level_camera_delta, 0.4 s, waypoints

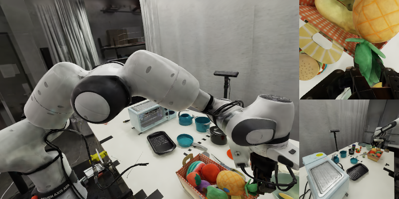R 315 514 349, -1 100 1, 33 -1 94, 31. Camera 636, -5 33 94, 99 16 0

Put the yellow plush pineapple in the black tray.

R500502500499498499469
